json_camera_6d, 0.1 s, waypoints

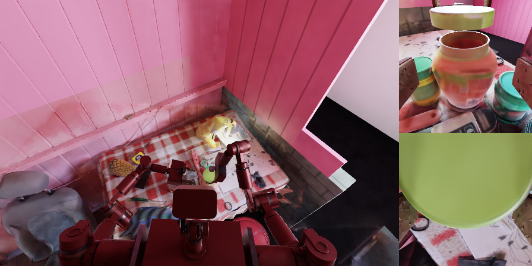R 92 247 1152, -21 60 78, 7 -78 62, 72. L -41 258 1180, 97 23 11, -12 78 -62, 73. Camera 1224, 0 -63 -78
{"right": {"position": [0.092, 0.247, 1.152], "rotation": [-0.976, -0.183, -0.122, 0.069, -0.782, 0.620], "gripper": 0.072}, "left": {"position": [-0.041, 0.258, 1.180], "rotation": [0.226, -0.587, -0.778, -0.116, 0.776, -0.619], "gripper": 0.073}}

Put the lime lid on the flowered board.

{"right": {"position": [0.092, 0.250, 1.152], "rotation": [-0.976, -0.182, -0.120, 0.069, -0.778, 0.624], "gripper": 0.065}, "left": {"position": [-0.042, 0.257, 1.180], "rotation": [0.224, -0.588, -0.777, -0.116, 0.776, -0.620], "gripper": 0.074}}
